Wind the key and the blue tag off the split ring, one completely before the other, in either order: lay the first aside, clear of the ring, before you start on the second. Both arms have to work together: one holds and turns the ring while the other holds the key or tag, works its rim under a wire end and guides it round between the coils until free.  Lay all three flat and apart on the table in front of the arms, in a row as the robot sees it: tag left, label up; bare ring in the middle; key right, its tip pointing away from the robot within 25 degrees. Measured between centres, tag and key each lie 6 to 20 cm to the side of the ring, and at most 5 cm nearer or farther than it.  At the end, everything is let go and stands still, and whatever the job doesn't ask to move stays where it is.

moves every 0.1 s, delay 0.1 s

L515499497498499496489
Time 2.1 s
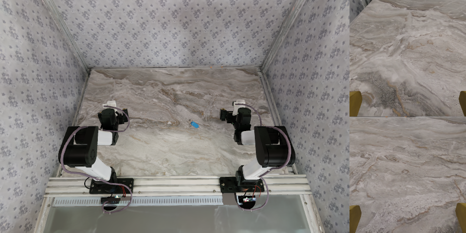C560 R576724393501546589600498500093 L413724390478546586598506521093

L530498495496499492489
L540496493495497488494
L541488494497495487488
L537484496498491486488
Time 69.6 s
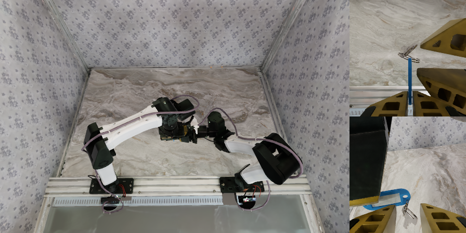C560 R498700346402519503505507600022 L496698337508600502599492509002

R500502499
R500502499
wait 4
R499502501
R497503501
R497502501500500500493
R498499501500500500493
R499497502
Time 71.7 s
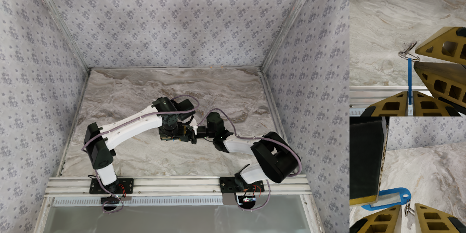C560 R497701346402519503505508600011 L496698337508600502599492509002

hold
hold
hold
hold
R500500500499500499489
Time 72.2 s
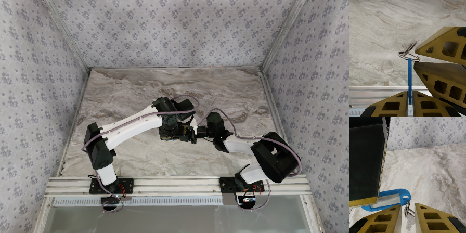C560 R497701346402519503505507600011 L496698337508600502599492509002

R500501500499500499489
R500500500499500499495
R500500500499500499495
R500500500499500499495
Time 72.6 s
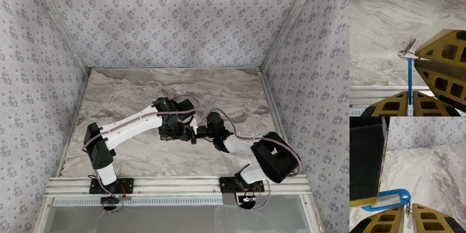C560 R497701346402519503505507600006 L496698337508600502599492509002

hold
hold
hold
hold
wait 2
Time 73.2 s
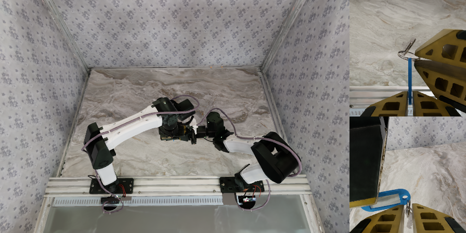C560 R497701346402519503505508600006 L496698337508600502599492509002

hold
hold
R501494500501498503495 L499493500499502493499
R502488500502496506495 L499487500498503486499
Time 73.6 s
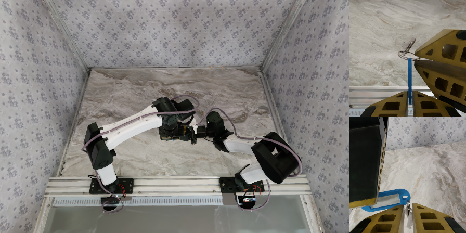C560 R497701346402520503505509600006 L496698337508600502599492509002

R503482500502494509495 L498480499497505478499
R503476499503492511495 L499471500498506472499
R503473499504492512495 L503468499499508469499
R502474498504491512495 L503470498500508470499
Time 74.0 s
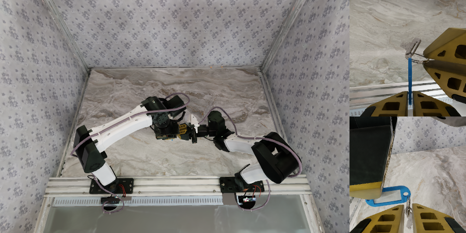C560 R498698346401515501502509600006 L494696337524597499597476508002

R503478498504491511495 L503475498500507471499
R503479499504491511495 L503477498501506471499
R504479499504492510495 L504478498502505470499
R504478499505493510495 L504478498502504469499
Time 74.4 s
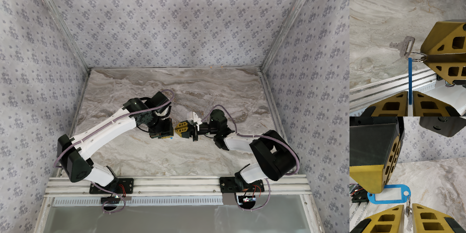C560 R498693346400507495496509600006 L493691337548587497588452505002

R504479499505493509495 L504478499502503469499
R504480500506494509495 L504479500502502469499
R504481500506494509495 L505480500501501470499
R504481500507494509495 L505481499501501470499
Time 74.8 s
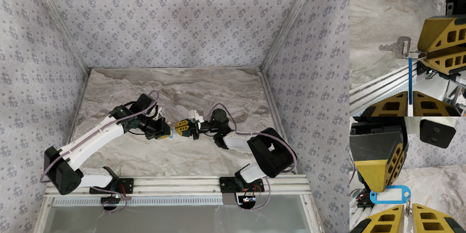C560 R498690346400502492492510599006 L493689337570571498571430504002

R504481500508495508495 L505481500501500470499
R505480500508495508495 L505481500501500469499
R505480500508496508495 L505481500501501469499
R504482500508496508495 L504482501501501470499
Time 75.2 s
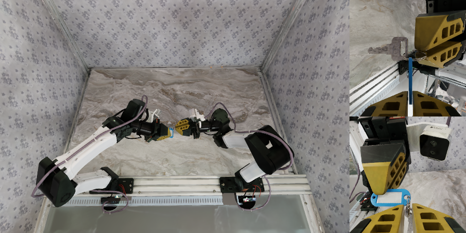C560 R498688346401498489488511599006 L493688336587550499550414504002

R504482500509497507495 L504482501501502473499
R504482499510497507495 L503482501502502474499
R503482499510497507495 L503481500503502476499
R503483498510496507495 L502480500504502477499
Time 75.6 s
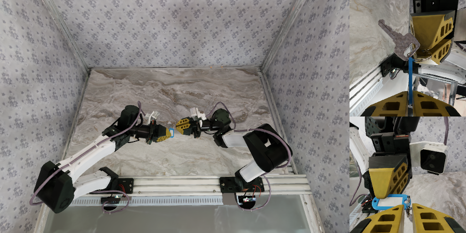C560 R499687346401496488488511599006 L494689336596529500529405506002

R502483498510496507495 L502480500504502479499
R502484498510497506495 L502481500504502480499
R502486498509497505495 L502483501504502482499
R501488498508497505495 L501484500504501483499
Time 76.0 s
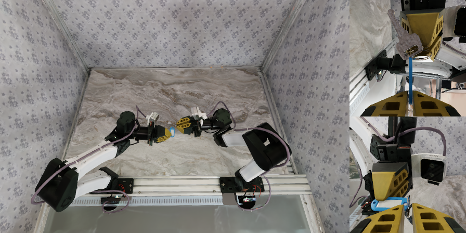C560 R499685347401494487487510599006 L494688337599512500512401506002

R501487498508497505495 L500484499505501483499
R501488497508497505495 L499485499505501484499
R501488497508497505495 L499486499505501484499
R500488497508497505495 L499487498505501485499
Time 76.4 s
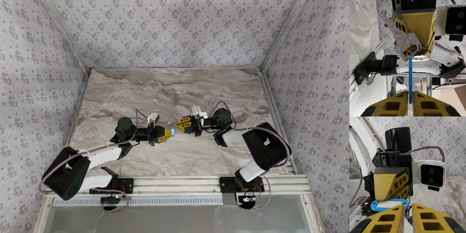C560 R500685347401493487487509599006 L495687337600499500499400505002

R500489496508496505495 L499489497504500490499
R500488496508496505495 L500490496504500494499
R500488496508496505495 L501493497503499497499
R500491496507497504495 L502498498
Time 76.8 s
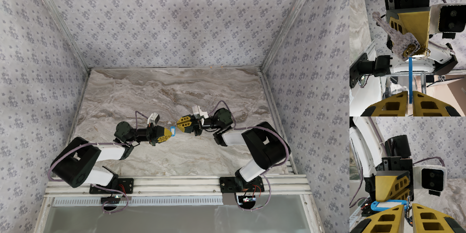C560 R500683347401492486486508599006 L495686337600491499492400503002

R500493496506497503495 L503500496
R501493497505498503495 L504502495
R501494498505499503495 L503503494
R500494499505499503495 L501504492
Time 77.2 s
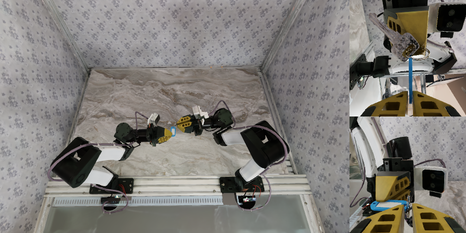C560 R500683346402491484483505598006 L495686336600490500490401502002

R500495500504500502495 L500504492
L497499493
R500506500 L495495493503499499499
R500506500497500498495 L494492493504500499499
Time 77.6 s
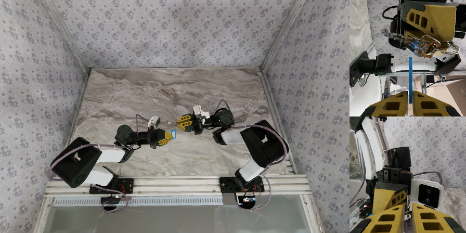C560 R500680346402488483483499598006 L495689334600492500492400505002

R500506500497500498495 L496492494505500498499
R500506500497500498495 L498493496504500498499
R500506500497500499495 L499495496504500499499
R500506500497500499495 L498495498504500499499
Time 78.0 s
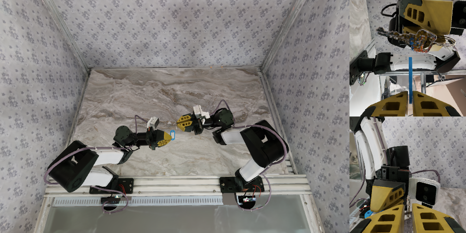C560 R500680346402488482482499598005 L495688333600492500492400505002

R500505500 L498494498504500498499
R501502499 L499494498504500498499
L499495497504500499499
L499495498504500499499
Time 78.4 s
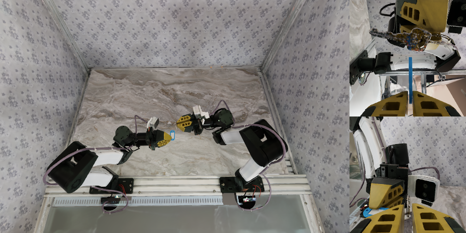C560 R500681346402489483482501598005 L494688333600492500492400504002

L499496499
hold
L501502501
L501502501
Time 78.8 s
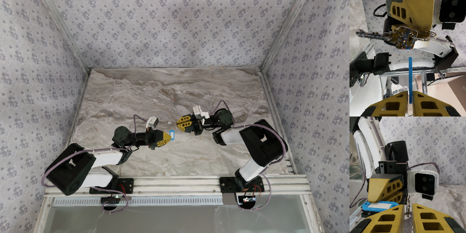C560 R500681346402489483482502598005 L494686332600490500490400500002

L500502501
L500502501
L501502500
hold
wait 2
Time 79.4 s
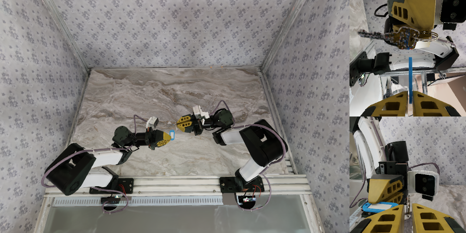C560 R500681346402489483482502598005 L494686332600491500491400501002

hold
L497502500499499502499
L493503499499499505499
L490504499499498508499
L487505498500498509499
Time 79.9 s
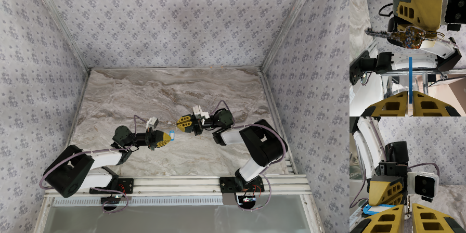C560 R500681346402489483482502598005 L494687332600494501493400502002

R500501502501500496495 L487511501498498511499
R500503503502500492495 L488515503497498513499
R499504505502500489495 L489516506496499514499
R498504506502499487495 L489513507498499514499
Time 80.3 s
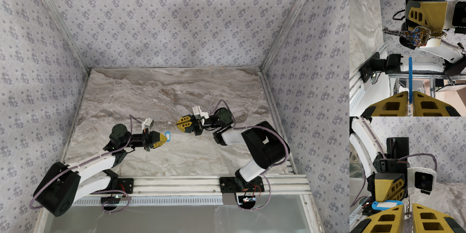C560 R500682346402492482482502598005 L489690332600504506504400504002

R498507509501499486495 L488514510499499514499
R499512509499500485495 L487518510499499515499
R501514508498500484495 L485524514498498517499
R502513507498499484495 L484529517498498519499
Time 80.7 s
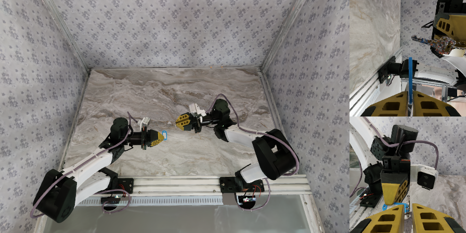C560 R499682348402504482483501598005 L485696337598519510519402507002

R503509505499500488495 L489522513499499515499
R504508504500500488495 L489526514499499515499
R504509504500500487495 L489528517500498516499
R503503506501500489495 L490524519500498514499
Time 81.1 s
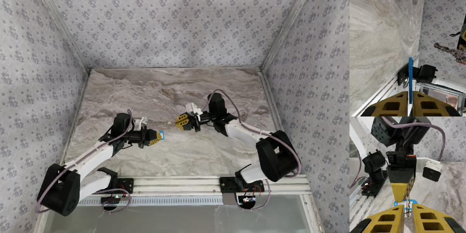C560 R499686349403515481482505598005 L481705341593536511535407511002

R503504506502500487495 L490526521501497515499
R504511506500501484495 L491528522501497515499
R504512506499501484495 L492526522501497514499
R503516506498500481495 L492529522501496515499
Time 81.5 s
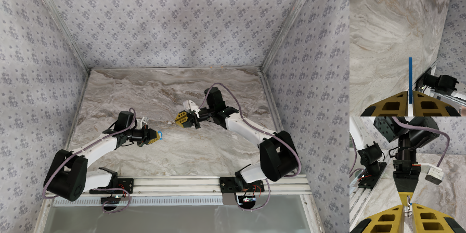C560 R498684352405526483483502598005 L479716346585551511549414515002

R503518504498499480495 L493527521502496514499
R503516504498499481495 L494525520502496512499
R504515501498498482495 L497521517502497510499
R503514498497498482495 L499514516503498508499
